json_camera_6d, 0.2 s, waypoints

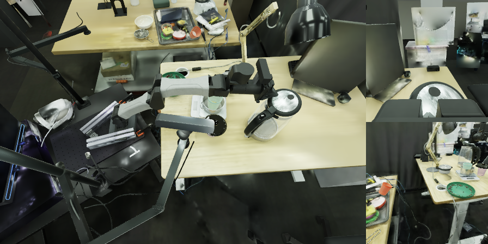R 373 -110 689, 100 3 3, -2 89 -46, 0. Camera 831, 0 -46 -89
{"arm": {"position": [0.373, -0.110, 0.689], "rotation": [0.040, -0.455, -0.890, -0.016, 0.890, -0.456], "gripper": 0.000}}

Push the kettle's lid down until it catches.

{"arm": {"position": [0.380, -0.113, 0.704], "rotation": [0.043, -0.453, -0.890, -0.008, 0.891, -0.454], "gripper": 0.001}}
